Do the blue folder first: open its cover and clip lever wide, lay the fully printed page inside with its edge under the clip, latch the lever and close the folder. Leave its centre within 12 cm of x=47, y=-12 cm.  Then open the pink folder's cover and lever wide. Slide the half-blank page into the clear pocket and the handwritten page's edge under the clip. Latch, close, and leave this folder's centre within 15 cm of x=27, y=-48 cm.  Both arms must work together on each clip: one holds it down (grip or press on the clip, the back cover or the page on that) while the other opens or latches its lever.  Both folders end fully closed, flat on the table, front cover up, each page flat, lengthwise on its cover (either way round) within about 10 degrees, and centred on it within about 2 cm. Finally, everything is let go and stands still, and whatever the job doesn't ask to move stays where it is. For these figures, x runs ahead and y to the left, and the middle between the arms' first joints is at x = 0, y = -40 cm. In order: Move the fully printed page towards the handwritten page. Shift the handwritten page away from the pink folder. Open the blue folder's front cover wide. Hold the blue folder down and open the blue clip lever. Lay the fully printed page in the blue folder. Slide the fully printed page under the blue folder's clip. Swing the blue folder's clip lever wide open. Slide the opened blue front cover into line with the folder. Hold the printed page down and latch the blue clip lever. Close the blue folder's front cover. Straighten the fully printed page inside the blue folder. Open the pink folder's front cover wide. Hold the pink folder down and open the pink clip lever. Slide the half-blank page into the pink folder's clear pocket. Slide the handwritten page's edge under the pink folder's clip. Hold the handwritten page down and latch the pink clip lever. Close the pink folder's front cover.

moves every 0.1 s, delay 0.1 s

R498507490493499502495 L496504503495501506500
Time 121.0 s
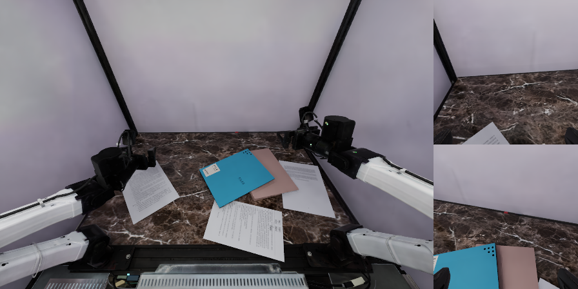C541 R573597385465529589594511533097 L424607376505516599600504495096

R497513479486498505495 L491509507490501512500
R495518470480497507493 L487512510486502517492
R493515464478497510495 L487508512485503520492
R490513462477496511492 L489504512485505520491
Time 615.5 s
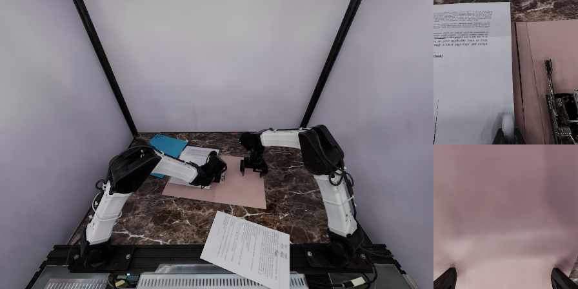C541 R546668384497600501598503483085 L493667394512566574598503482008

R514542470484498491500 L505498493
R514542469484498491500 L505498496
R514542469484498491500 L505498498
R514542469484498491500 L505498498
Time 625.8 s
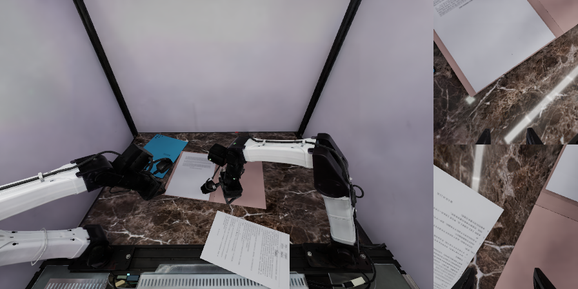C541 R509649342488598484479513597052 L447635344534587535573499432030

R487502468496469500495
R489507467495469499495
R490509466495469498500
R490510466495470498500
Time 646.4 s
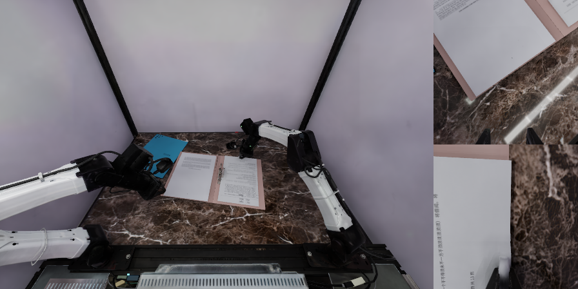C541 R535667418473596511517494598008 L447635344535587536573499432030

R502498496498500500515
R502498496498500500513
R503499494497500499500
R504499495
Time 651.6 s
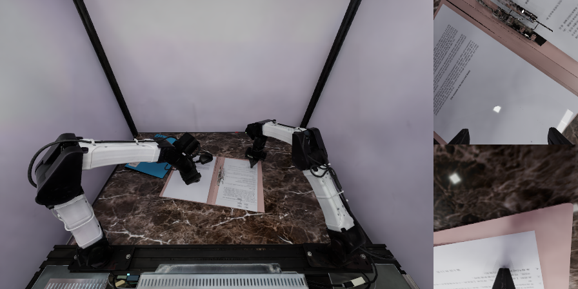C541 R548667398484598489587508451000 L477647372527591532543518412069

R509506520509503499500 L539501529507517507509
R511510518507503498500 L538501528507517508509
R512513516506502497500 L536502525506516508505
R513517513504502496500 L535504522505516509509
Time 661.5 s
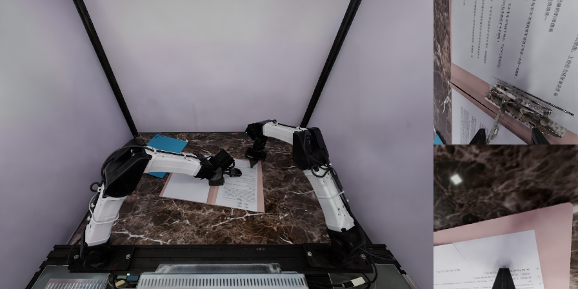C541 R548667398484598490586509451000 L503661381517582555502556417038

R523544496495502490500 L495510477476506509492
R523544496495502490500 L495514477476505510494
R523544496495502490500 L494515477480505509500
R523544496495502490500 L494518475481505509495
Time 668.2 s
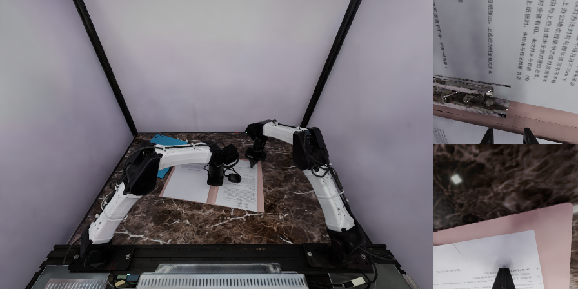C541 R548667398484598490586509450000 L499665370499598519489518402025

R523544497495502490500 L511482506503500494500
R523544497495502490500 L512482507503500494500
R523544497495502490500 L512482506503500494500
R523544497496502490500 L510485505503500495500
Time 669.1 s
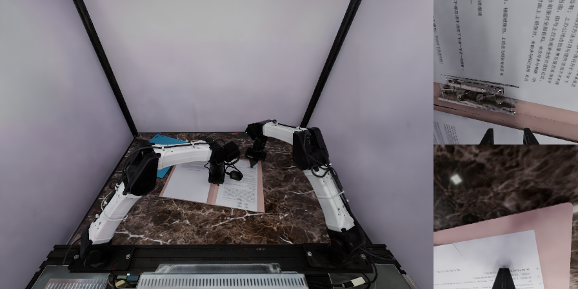C541 R548667398484598490586509450000 L501662372502598521489521403025

R523544497496502490500 L501496501
R523544497495502490500 L501498500
R523544496495502490500
R523544496495502490500
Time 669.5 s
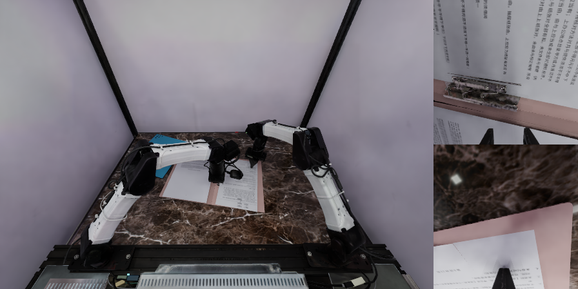C541 R548667398484598490586509450000 L501660372503598521490522403025

R523544497496502490500
R523544497496502490500
R523544496495502490500 L496498498501492497500
R523544496495502490500 L491496496501485494500
R523544496495502490500 L487493494501479492505
R523544496495502490500 L484493493501476491505
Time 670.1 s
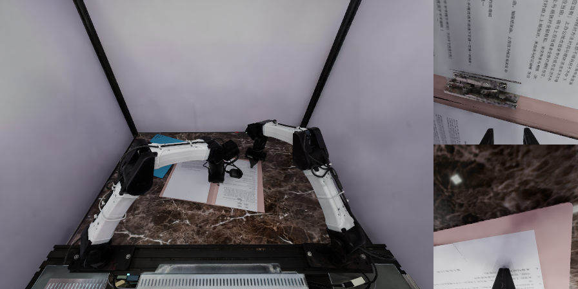C541 R548667398484598490586509450000 L500659371504597522496522403025

R523544497495502490500 L485496494501474490507
R523544496495502490500 L484501494501473490500
R523544497495502490500 L484505495500472490506
R523544497496502490500 L485507496500472489500
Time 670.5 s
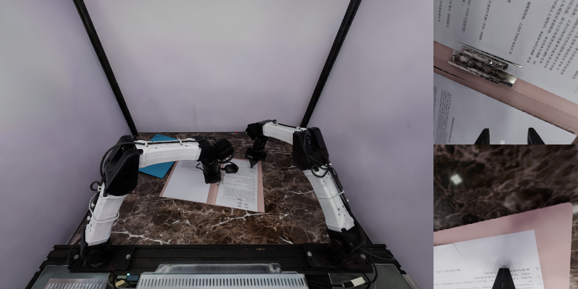C541 R548667398484598490586509450000 L496654369508597525520523405033

R523544497496502490500 L485507497500471489506
R523544497496502490500 L484508497500471489500
R523544496495502490500 L484508498500471488505
R523544496495502490500 L483509498500471488500
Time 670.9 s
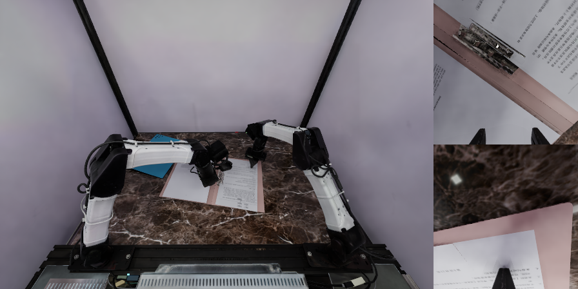C541 R548667398484598490586509450000 L492654366512595527544519412039

R523544496495502490500 L483510498500471488505
R523544496495502490500 L484510499500472488500
R523544497495502490500 L484510499500472488506
R523544496495502490500 L483510499500472488500
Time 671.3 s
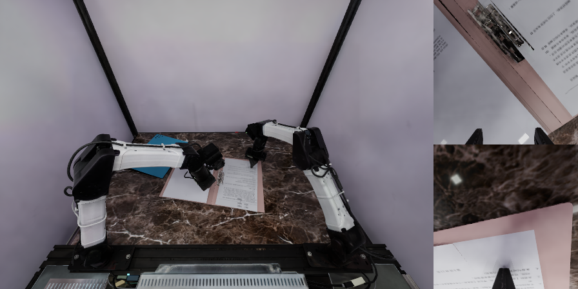C541 R548667398484598490586509450000 L488654364516594530565513425044

R523544497495502490500 L481510500499471488506
R523544497496502490500 L481509500499471488500
R523544497496502490500 L481509501499471488505
R523544497496502490500 L480509501499471488500
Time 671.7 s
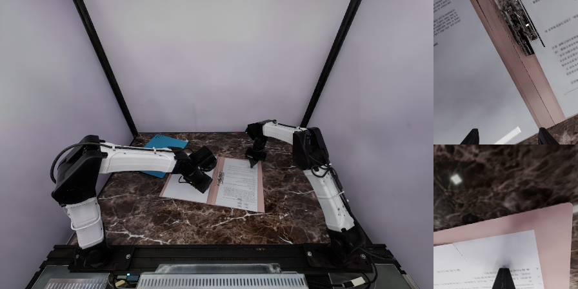C541 R548667398484598490586509450000 L484654361520592533582503443051

R523544496495502490500 L479508502499471488506
R523544496495502490500 L478508502499471488500
R523544496495502490500 L478507502499470488505
R523544496495502490500 L478507502498470488500
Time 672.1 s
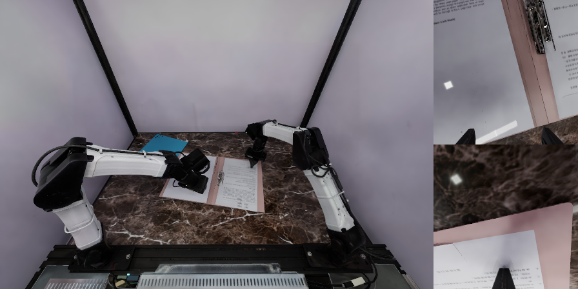C541 R548667398484598490586509450000 L480653359523590536592491463057

R523544497495502490500 L477507502498471488505
R523544496495502490500 L477507502498471488500
R523544497495502490500 L476508502498471488506
R523544497496502490500 L477507501498471488500
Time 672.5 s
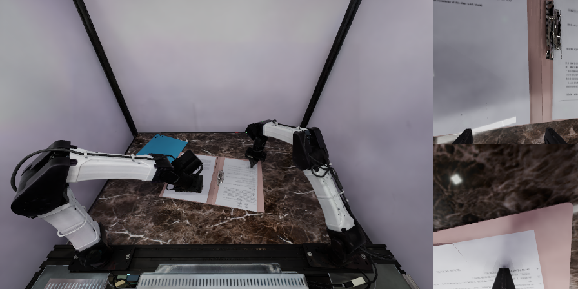C541 R548667398484598490586509450000 L475651357527588539596477486062

R523544497496502490500 L476508502497471488506
R523544497496502490500 L476508502497471489500
R523544496495502490500 L475508502497471489506
R523544496495502490500 L475509501497472488500
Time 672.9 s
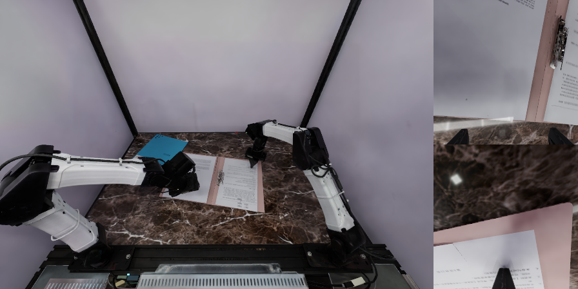C541 R548667398484598490586509450000 L471650355529586543593464509069

R523544496495502490500 L475509501497472488505
R523544496495502490500 L475509501496472488500
R523544496495502490500 L476509502496472488505
R523544496495502490500 L476512501496472488500
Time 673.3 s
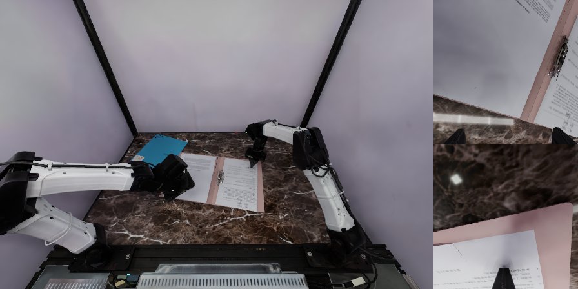C541 R548667398484598490586509450000 L466648353532583546582452530074

R523544497495502490500 L475515500495472488506
R523544497495502490500 L475516500495472488500
R523544497495502490500 L475517501495472488506
R522544497496502490500 L476517502495473487500
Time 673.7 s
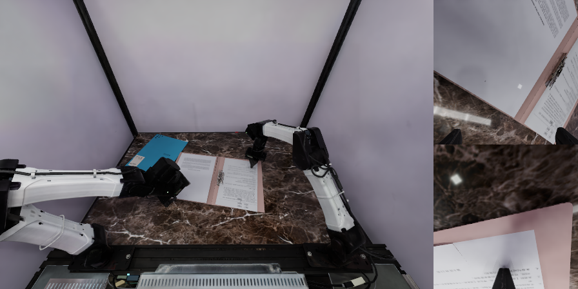C541 R548667398484598490586509450000 L461649351534581549566443549080

R522544497496502490500 L478522504496475489500
R523544497496502490500 L480525506496476490500
R523544496495502490500 L486528508497482494500
R523544496495502490500 L489527510499487497500
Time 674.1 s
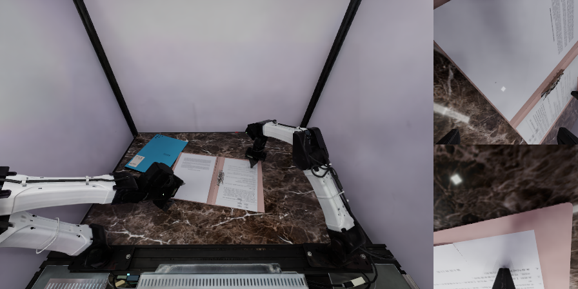C541 R548667398484598490586509450000 L458651350535578551547438563083

R523544496495502490500 L492525511500491500500
R523544496495502490500 L492525510500494502500
R523544496495502490500 L492525509500495503500
R523544497495502490500 L491525508500495504500
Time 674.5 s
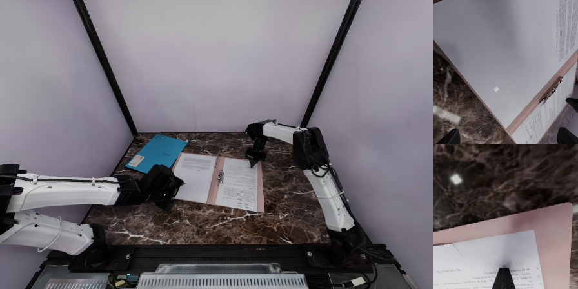C541 R548667398484598490586509450000 L458654352535577553540436566083

R523544497495502490500 L490526507500496504500
R523544497496502490500 L489524506499496505500
R523544497496502490500 L488522505499496505500
R523544497496502490500 L488519504499496505500
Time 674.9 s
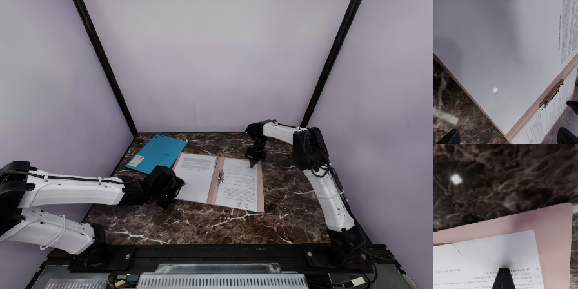C541 R548667398484598490586509450000 L459657353535577554540436566083

R523544496495502490500 L488518503500497504500
R523544496495502490500 L488517503500497504500
R523544496495502490500 L488518502499496505500
R523544496495502490500 L488516501499497505500
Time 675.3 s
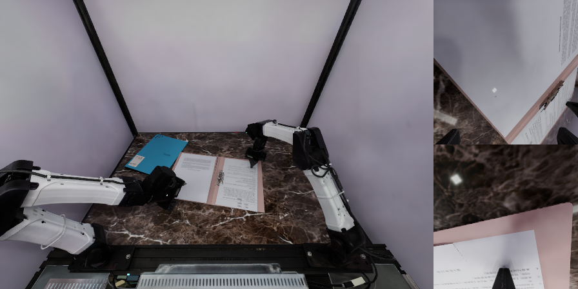C541 R548667398484598490586509450000 L458658353534577554539436566083

R523544496495502490500 L492510501500498504500
R523544496495502490500 L495504501
R523544496495502490500 L498500502
R523544496495502490500
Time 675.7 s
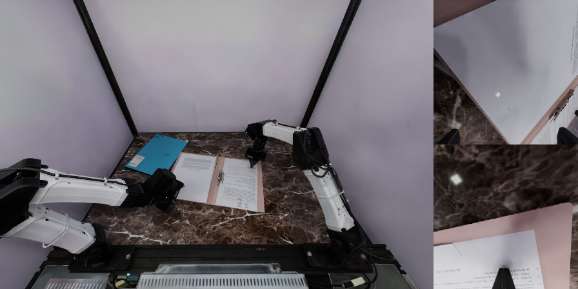C541 R548667398484598490586509450000 L456661353530578554540438567083

R523544496495502490500
R523544497495502490500
R523544497495502490500
R523544497496502490500 L500503499
R523544497496502490500 L500506499
R523544497496502490500 L500508499
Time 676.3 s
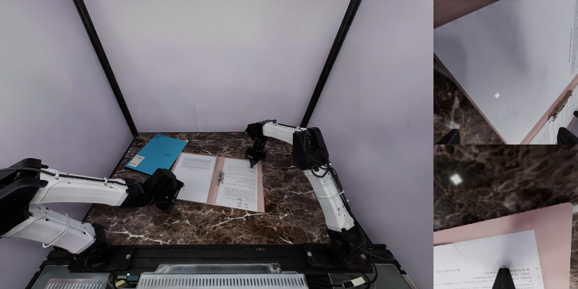C541 R548667398484598490586509450000 L456661354530578555540438567083

R523544496495502490500 L500510499
R523544496495502490500 L501508500
R523544496495502490500 L502508501
R523544496495502490500 L502507501
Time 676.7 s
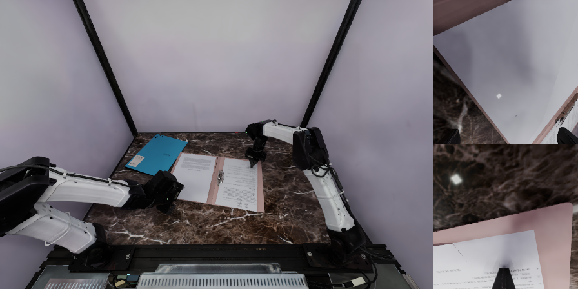C541 R548667398484598490586509450000 L455664353529579554540438568083

R523544496495502490500 L500510500
R523544496495502490500 L500500500500500500500
R523544496495502490500 L500500500500500500500
R523544496495502490500 L499501499
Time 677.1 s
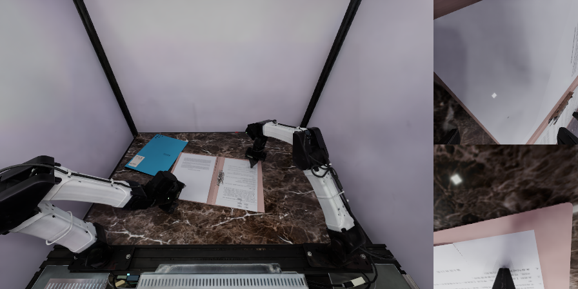C541 R548667398484598490586509450000 L457664355532576556538435566083

R523544496495502490500 L499501499
R523544497495502490500 L499501502498500502500
R523544497495502490500 L500501505496501503500
R523544497496502490500 L502499508500501501500
R523544497496502490500 L505498508505502498500
R523544497496502490500 L506496503510503495500
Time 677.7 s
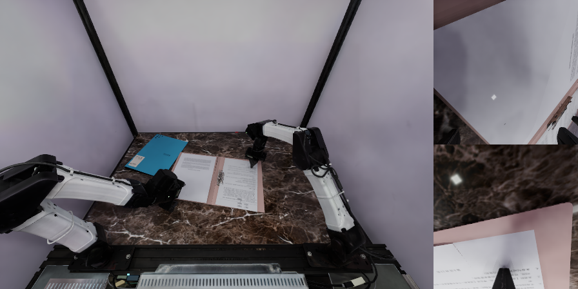C541 R548667398484598490586509450000 L456664357530576557537435567083

R523544496495502490500 L505495502514502492500
R523544496495502490500 L503495500516502491500
R523544496495502490500 L502494498517502491500
R523544496495502490500 L503494498517502491500
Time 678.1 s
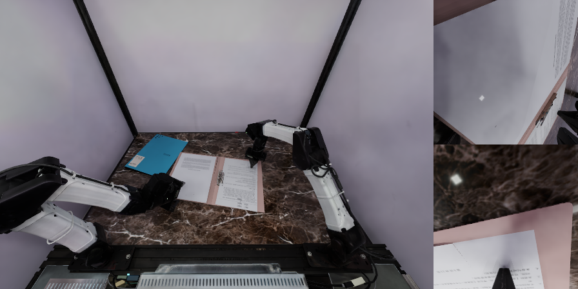C541 R548667398484598490586509450000 L457663359536566566532425558083

R523544496495501490500 L504494498518502492500
R523544496495501490500 L505494500517502492500
R523544496495501490500 L506494501515502493500
R523544497496501490500 L507495503511502495500
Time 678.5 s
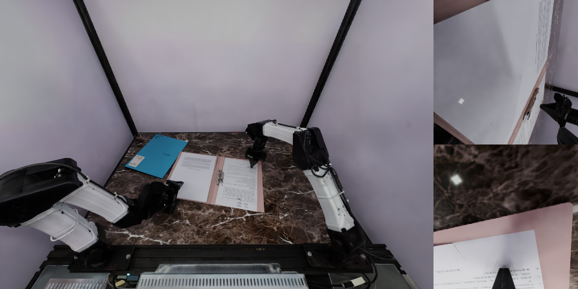C541 R548667398484598490586509450000 L457661359541550576524413544083

R523544497496501491500 L508496504508503497500
R523544496495501490500 L508497503505503498500
R523544496495501490500 L507498501503503499500
R523544496495501490500 L507498498502504500500
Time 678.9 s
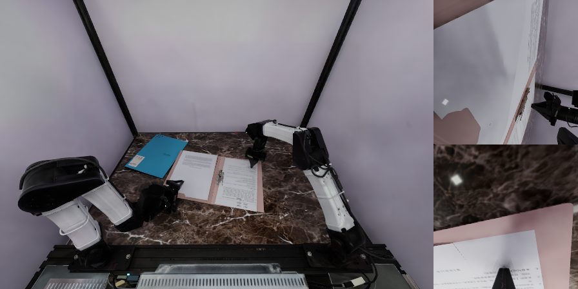C541 R548667398484598490586509450000 L458661361542543580521409537083

R523544496495501490500 L506498497501504500500
R523544496495501490500 L506498497501504500500
R523544496495501490500 L506498497501503500500
R522544497496501490500 L505498497501503500500
